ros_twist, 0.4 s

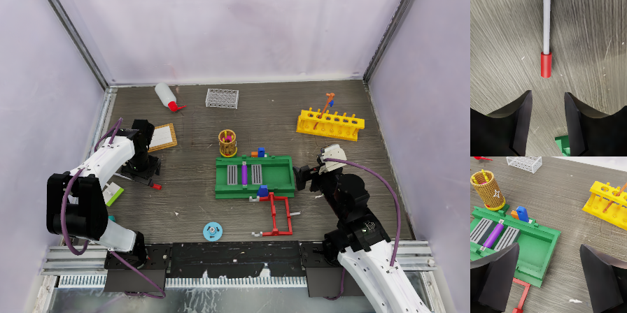R 224 -223 201, 92 34 -18, 34 -94 0, 75. L 251 280 76, 7 23 -97, 95 -31 0, 39. Camera -171 -29 950, 50 2 -87, -1 -100 -3

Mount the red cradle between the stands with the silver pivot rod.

right_twist: {linear: {x: -0.037, y: 0.035, z: -0.009}, angular: {x: -0.42, y: 0.28, z: 0.44}}
right_gripper: {position: 0.054}
left_twist: {linear: {x: -0.009, y: 0.011, z: -0.071}, angular: {x: -0.01, y: 0.00, z: 0.01}}
left_gripper: {position: 0.040}
